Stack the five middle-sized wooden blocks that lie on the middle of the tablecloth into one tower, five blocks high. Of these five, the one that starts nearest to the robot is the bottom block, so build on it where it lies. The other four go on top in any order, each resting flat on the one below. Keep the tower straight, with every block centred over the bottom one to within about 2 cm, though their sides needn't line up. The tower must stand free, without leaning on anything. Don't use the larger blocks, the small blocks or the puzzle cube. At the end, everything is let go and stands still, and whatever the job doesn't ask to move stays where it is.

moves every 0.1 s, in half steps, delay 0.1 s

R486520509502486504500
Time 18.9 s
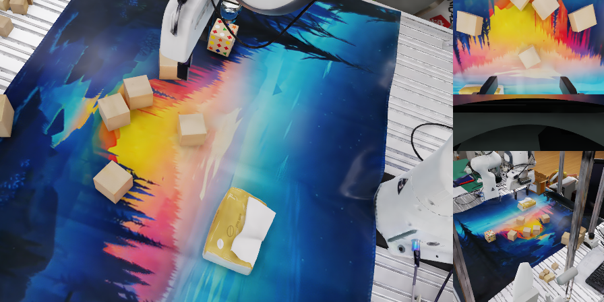C560 R507627362503600497531502595081e612522328

R473542520505472506500
R462564529505464506500
R456580537505462504500
R456580540504464501500
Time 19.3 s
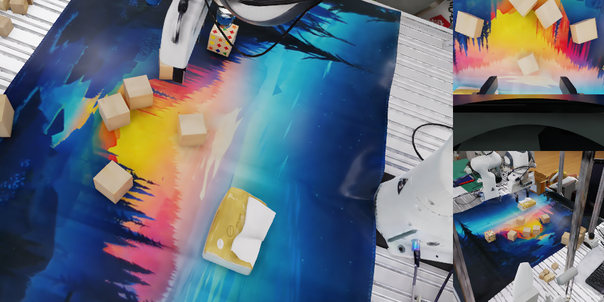C560 R503633364500600499518501598081e607523329

R453578545503464500500
R446574547503464500500
R444566546503466500500
R443568548503466500500
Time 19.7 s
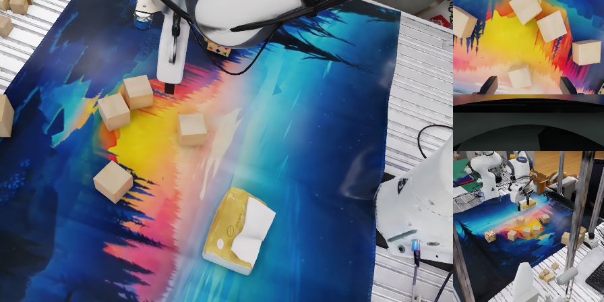C560 R498645368500600499502501600081e597527333

R442570549501466498500
R443568548501468498500
R444568546503468500500
R447564543502470501500
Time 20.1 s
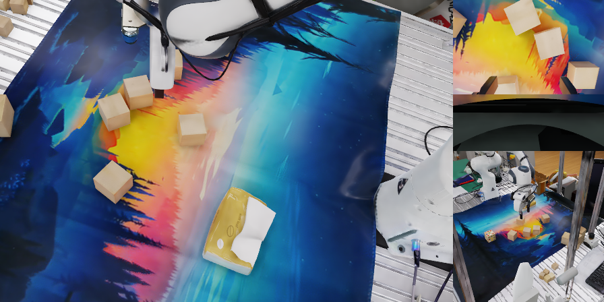C560 R492656373501600499486501599081e587532337

R453556538502472501500
R459546532502476501500
R466530527502480501500
R470522521502482501500
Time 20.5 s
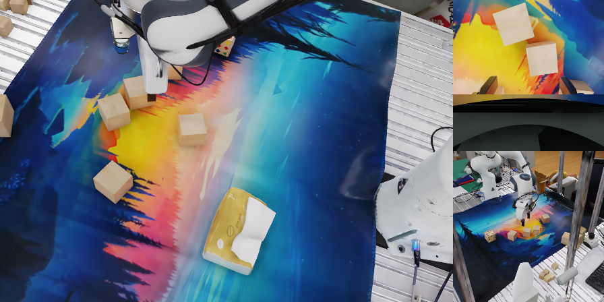C560 R488665376501600500476500597081e580537341

R474518518502482501500
R477516515502482501500
R478516516500482500500
R479516515500482500500
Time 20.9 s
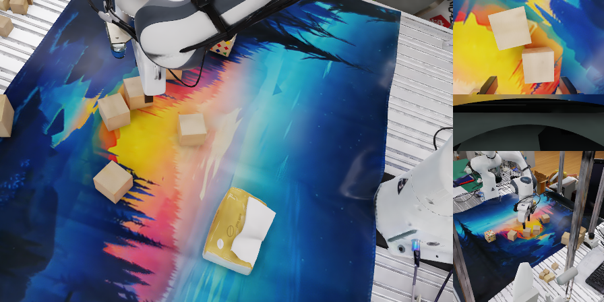C560 R486668377501600500469500595081e577539342

R479516515500484500500
R479518515502484501500
R482512514500488503500
R483508513500490503500
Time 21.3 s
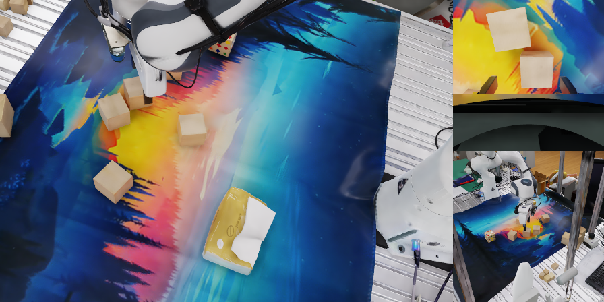C560 R485671378501600500463500593081e575541343

R486502512500492503500
R487498511502494501500
R486496509
R487496508
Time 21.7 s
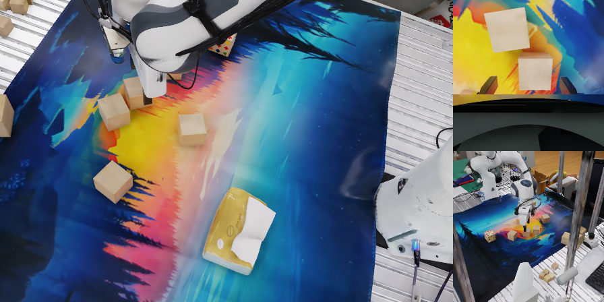C560 R485671379501600500462500592081e575541344

R490498507
R494500505
R499502504
hold
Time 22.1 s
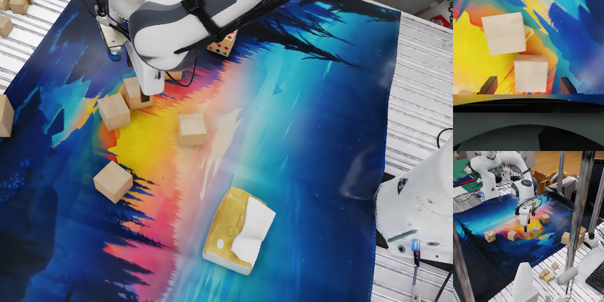C560 R483670380500600501461499592081e574542344

hold
hold
R502498497
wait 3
R503516500
R503532500
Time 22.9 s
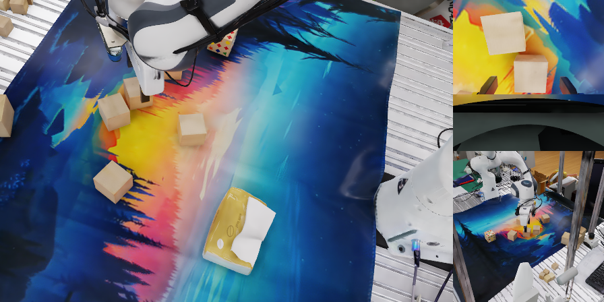C560 R483671380500600501460500592081e574542345

R503540500
R500546500
R496544502
R495536504
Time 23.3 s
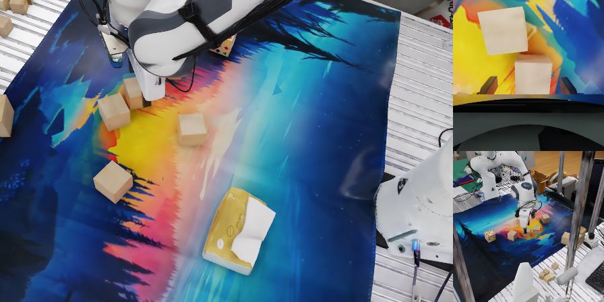C560 R484676379502600500460501592081e572544346

R495530504
R492524504
R492524504
R492524504
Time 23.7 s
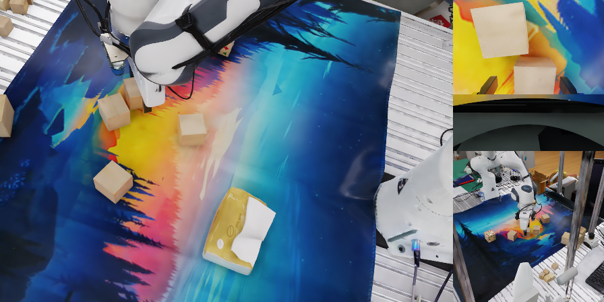C560 R484680379502600500460501592081e570546346

R494522505
R494516505
R494510505
R494506505
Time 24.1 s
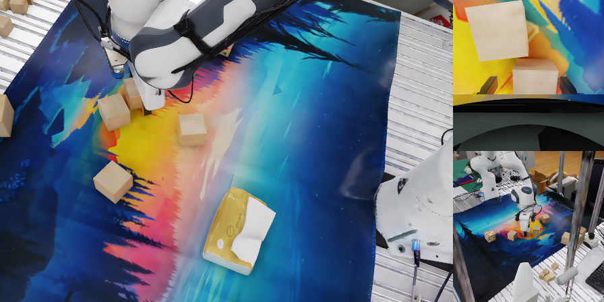C560 R484682379502600500460501592081e569547347

R494504505
R495504504
R499504502
R500504503
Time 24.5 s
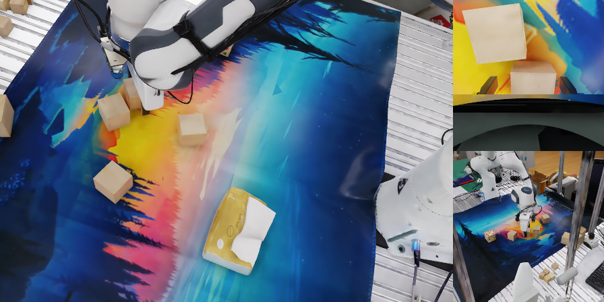C560 R483682379500600500460500592081e569547347

hold
hold
hold
hold
hold
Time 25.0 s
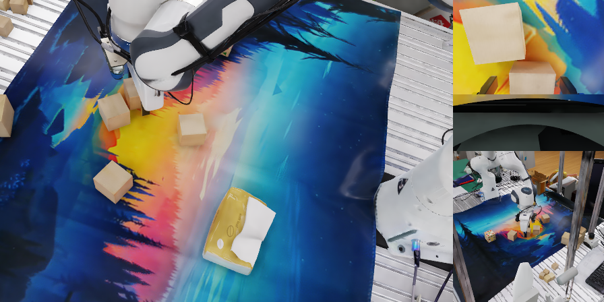C560 R484683380500600500460500592081e569547347

hold
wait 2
R500498497500500500460
R500498497500500500460
R500498497500500500460
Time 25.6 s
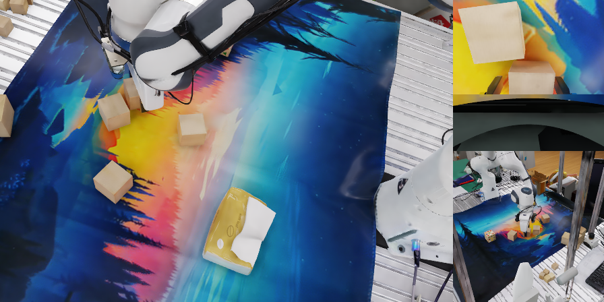C560 R484683380500600501460500592048e569547347

R501498498500500500460
R501498498500500500460
R501498498500500500460
R501476498
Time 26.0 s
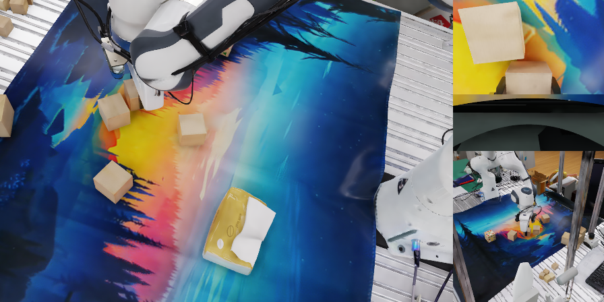C560 R483683380500600501460499592048e570546347

R501454498
R526420482498506499490
R551388463498512499490
R577390447498512499490
R598406433498512499490
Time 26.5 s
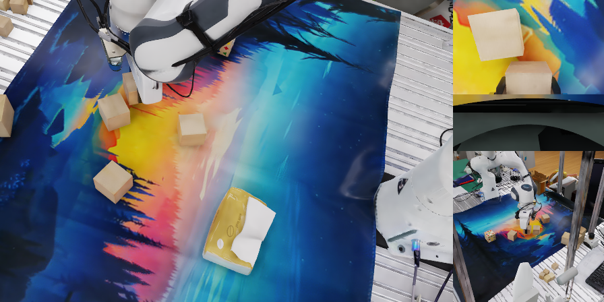C560 R484673379500600501464499593048e574542344

R610426426498512499490
R593452439497508498490
R592468441497508500490
R587478444497508500490
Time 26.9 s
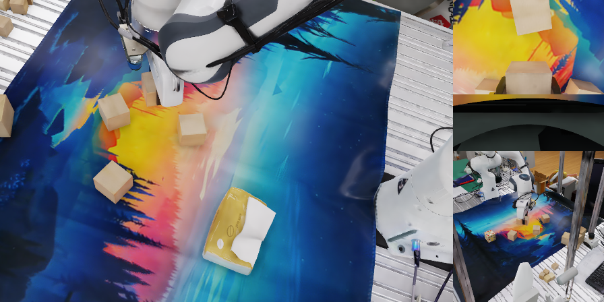C560 R496665371501600501468499595048e584534339

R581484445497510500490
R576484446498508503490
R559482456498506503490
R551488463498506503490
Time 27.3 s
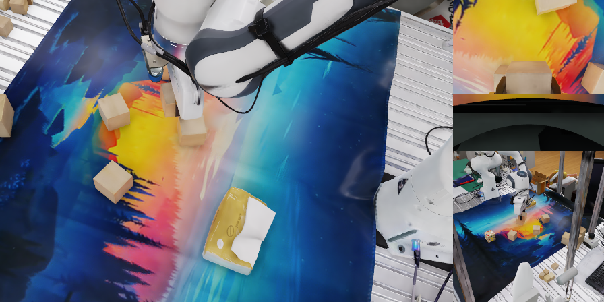C560 R505665365502600501472499596048e590530336

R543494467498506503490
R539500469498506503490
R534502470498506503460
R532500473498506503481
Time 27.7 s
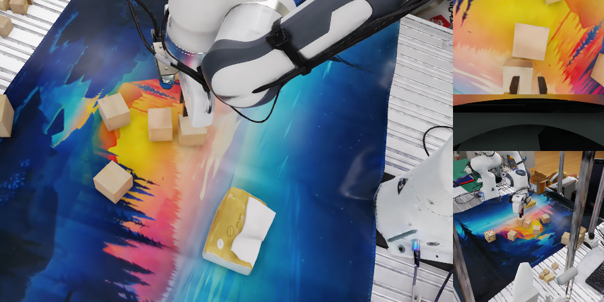C560 R509667363501600501475499597000e592529335

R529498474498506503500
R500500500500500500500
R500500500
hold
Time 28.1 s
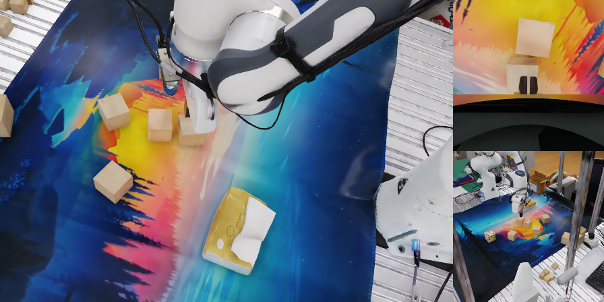C560 R509668362501600501476499597000e592529335

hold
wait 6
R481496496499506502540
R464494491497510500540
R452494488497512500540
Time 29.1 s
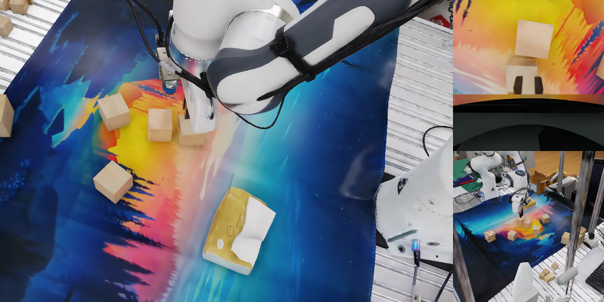C560 R508667363500600502476499597032e592529335

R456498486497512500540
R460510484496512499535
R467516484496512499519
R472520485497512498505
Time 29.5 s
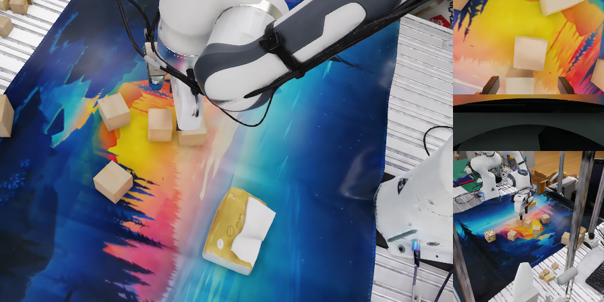C560 R503666362500600502480498598080e590530335

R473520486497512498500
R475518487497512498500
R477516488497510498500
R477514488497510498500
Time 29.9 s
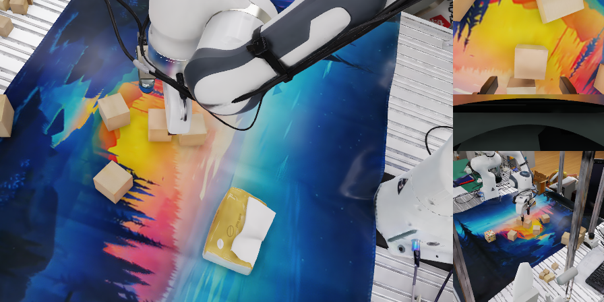C560 R500668361500600501483499599080e587531336

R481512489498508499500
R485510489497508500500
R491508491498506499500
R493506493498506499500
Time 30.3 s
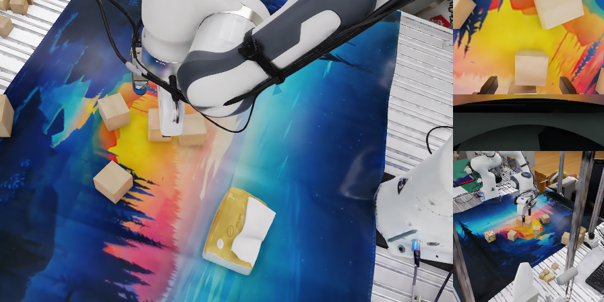C560 R498669360500600501485499599080e585532336

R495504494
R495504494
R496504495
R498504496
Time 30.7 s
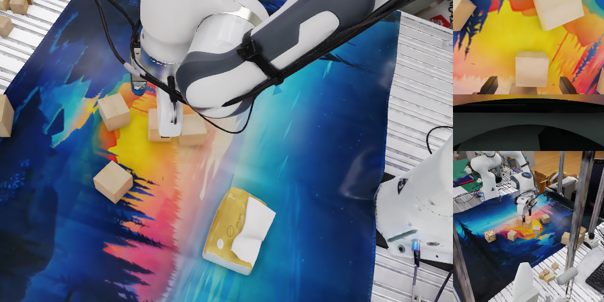C560 R497669360500600501486499599080e584533336

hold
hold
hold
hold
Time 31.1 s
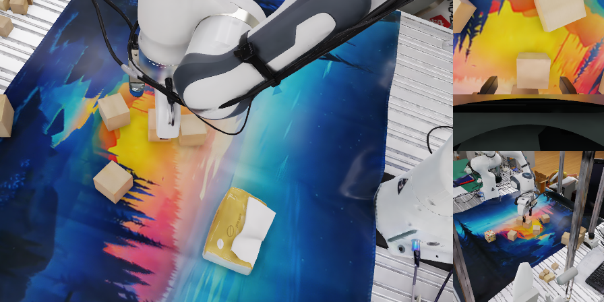C560 R497670359501600501487500599080e584533336

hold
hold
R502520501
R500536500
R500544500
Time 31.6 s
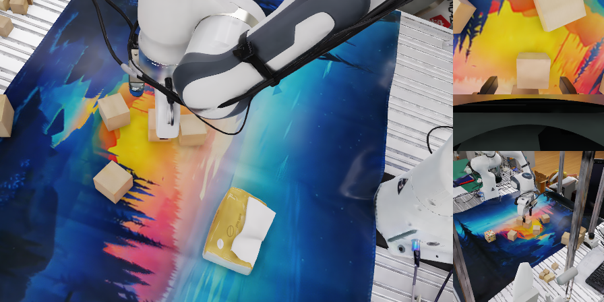C560 R498672359502600500488500599080e582534336

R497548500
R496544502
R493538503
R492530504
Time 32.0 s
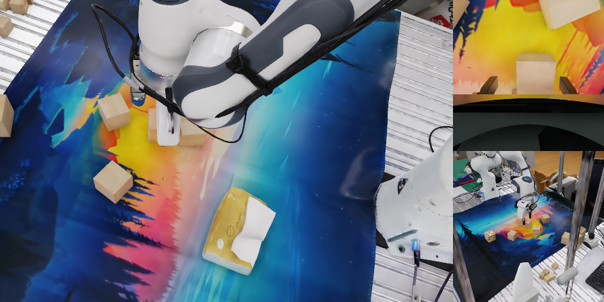C560 R498678359502600500488501599080e579536337

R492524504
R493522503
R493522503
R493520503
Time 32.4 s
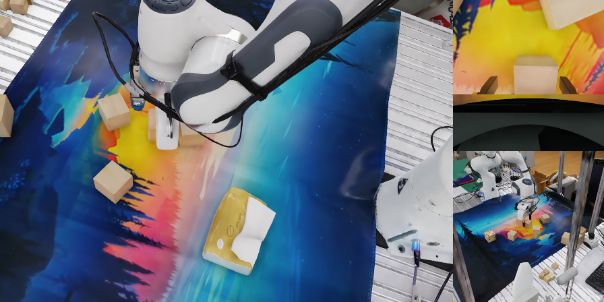C560 R498681359502600500488501599080e577538338

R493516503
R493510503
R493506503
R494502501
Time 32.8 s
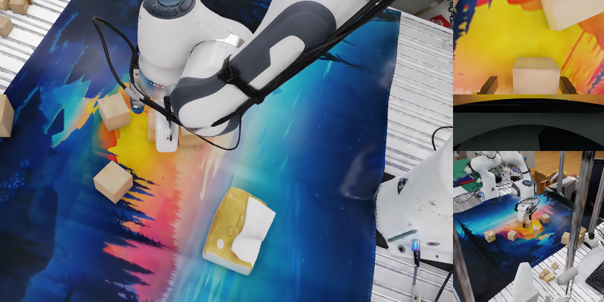C560 R498682359502600500488501599080e576538338

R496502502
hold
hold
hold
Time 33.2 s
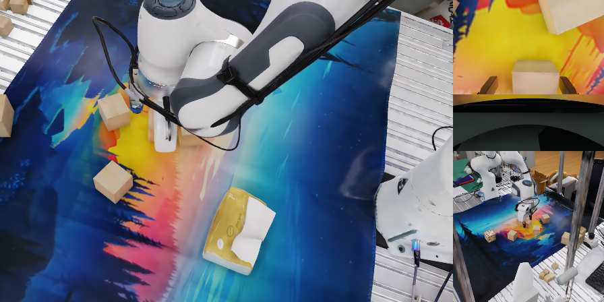C560 R497682359501600500488500599080e576539338

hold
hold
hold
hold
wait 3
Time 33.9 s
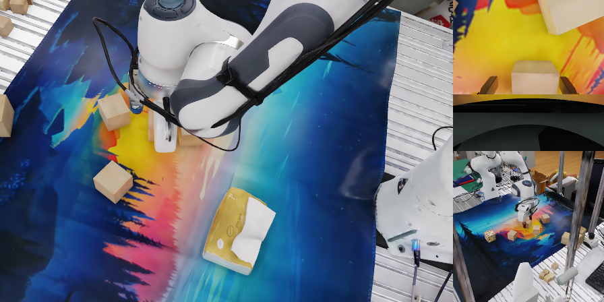C560 R497683360501600500487500599080e576539338

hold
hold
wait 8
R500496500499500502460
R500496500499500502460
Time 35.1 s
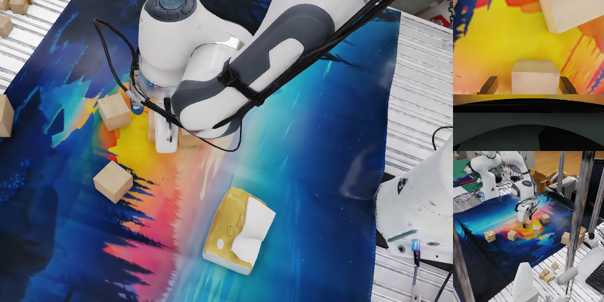C560 R497683360501600500487500599066e576539338

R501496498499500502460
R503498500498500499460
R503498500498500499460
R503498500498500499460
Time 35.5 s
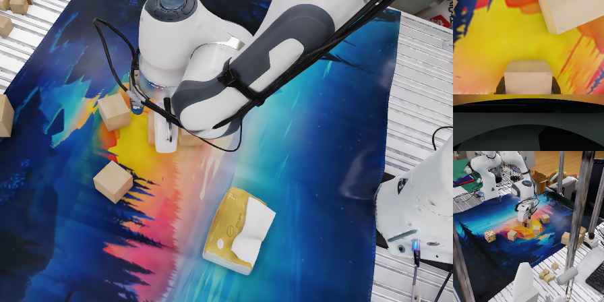C560 R497683360500600500487500599048e576538338

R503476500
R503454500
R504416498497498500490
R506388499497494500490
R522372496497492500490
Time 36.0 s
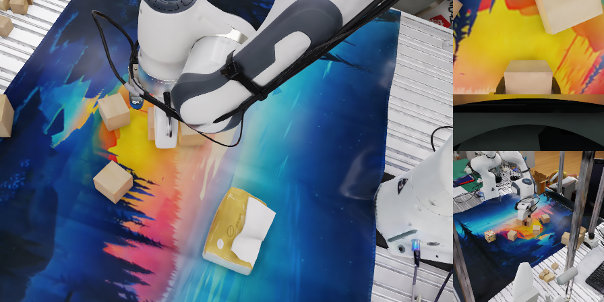C560 R497676360500600501487499599048e581535337

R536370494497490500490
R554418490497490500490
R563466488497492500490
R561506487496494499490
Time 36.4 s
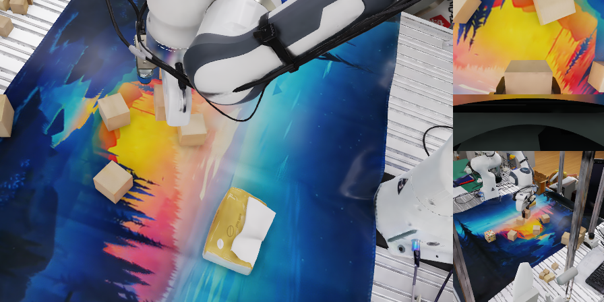C560 R502660361500600502482498598048e591529334

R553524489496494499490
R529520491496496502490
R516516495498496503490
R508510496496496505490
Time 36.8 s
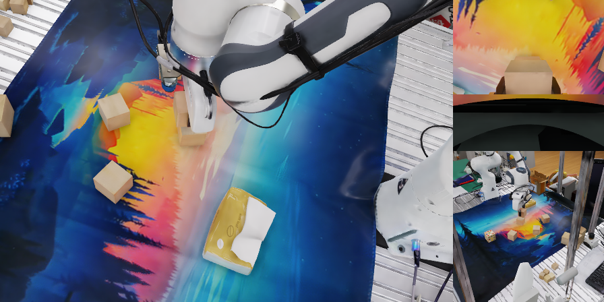C560 R511665360502600501480499598048e595527333

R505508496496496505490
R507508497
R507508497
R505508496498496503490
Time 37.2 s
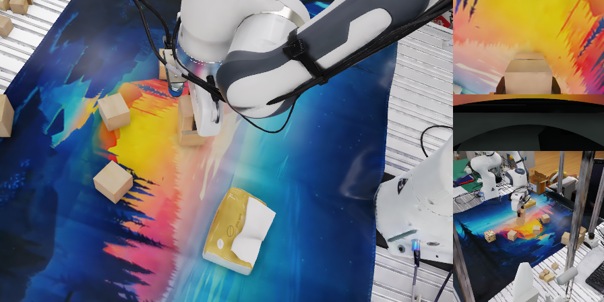C560 R513666360501600501479499598048e595527333

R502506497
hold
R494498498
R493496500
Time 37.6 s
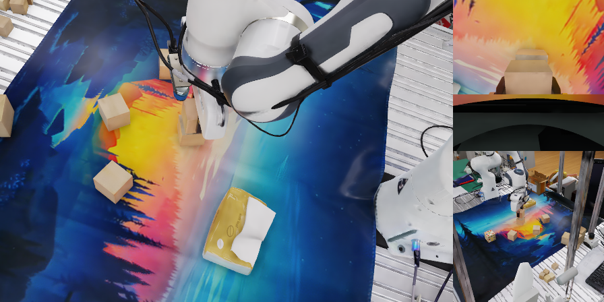C560 R514668359501600501478500597048e595527333

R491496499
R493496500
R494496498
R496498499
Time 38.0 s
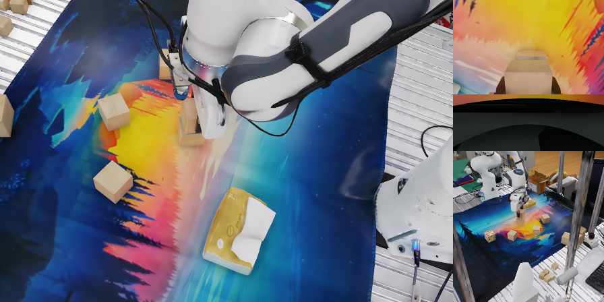C560 R513668360500600500477500597048e595527333

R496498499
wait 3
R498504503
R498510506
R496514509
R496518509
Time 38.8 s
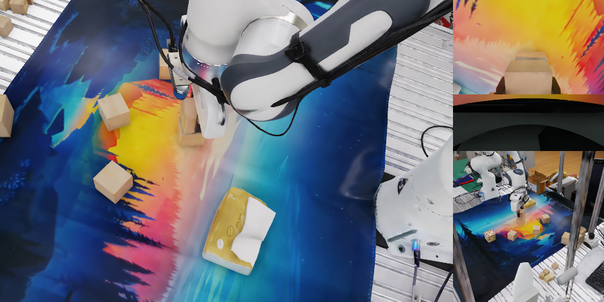C560 R513667360500600500477500597048e595527333

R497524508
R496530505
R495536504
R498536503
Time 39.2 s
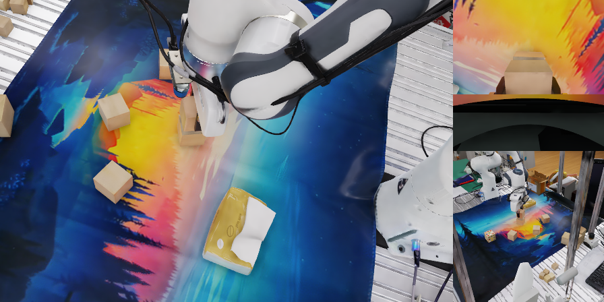C560 R513668360499600500477500597048e595527334

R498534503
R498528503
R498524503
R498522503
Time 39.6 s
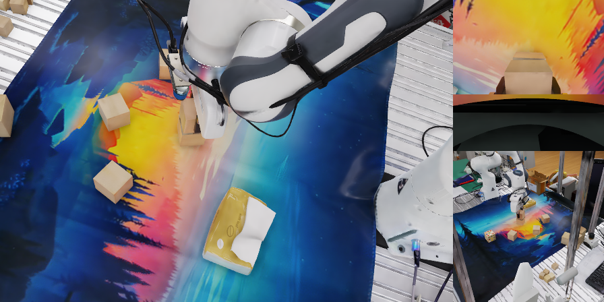C560 R513669360499600500477500597048e594528334

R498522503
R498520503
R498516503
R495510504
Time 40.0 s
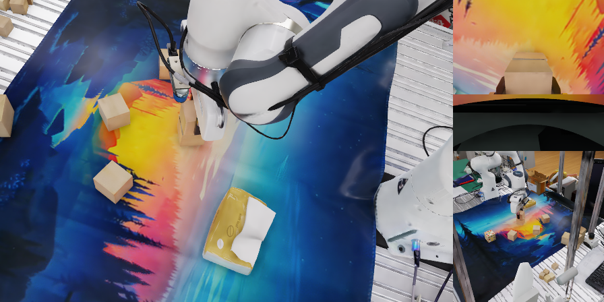C560 R513671360499600500477500597048e593528335

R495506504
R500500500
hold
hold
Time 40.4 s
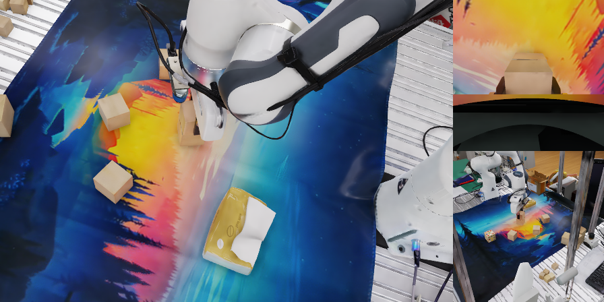C560 R513671360499600500477500597048e592528335

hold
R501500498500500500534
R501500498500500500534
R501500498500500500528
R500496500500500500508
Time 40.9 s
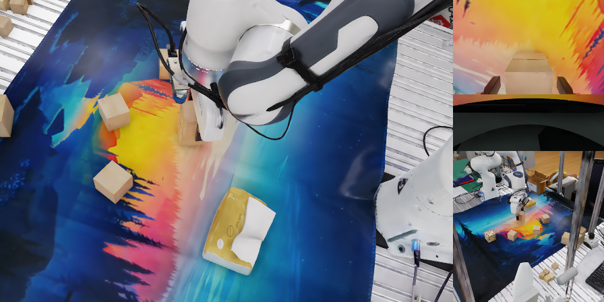C560 R513672360500600500477500597080e592529335

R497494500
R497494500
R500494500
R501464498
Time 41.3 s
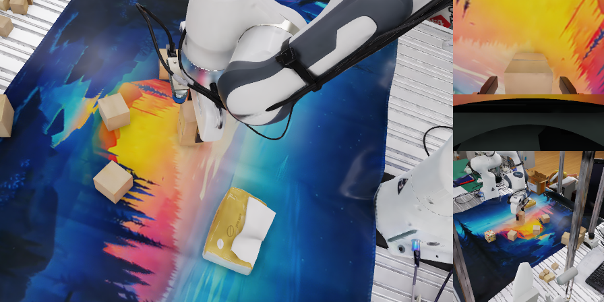C560 R513672360500600500477500597080e592528335

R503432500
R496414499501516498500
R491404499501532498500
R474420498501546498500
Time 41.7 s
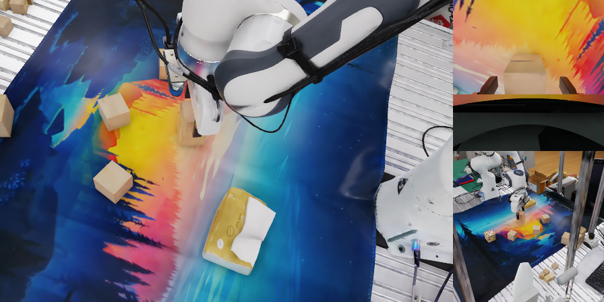C560 R511664361500600500482500598080e595527334

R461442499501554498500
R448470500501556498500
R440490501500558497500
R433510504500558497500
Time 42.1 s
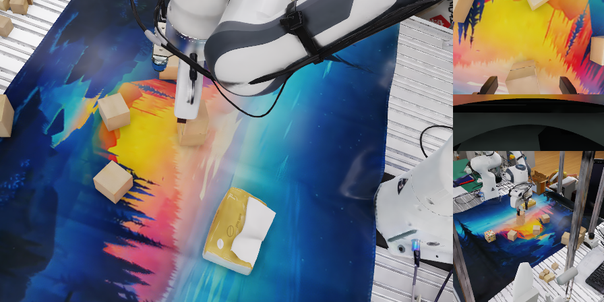C560 R504656362498600500507500600080e596527333

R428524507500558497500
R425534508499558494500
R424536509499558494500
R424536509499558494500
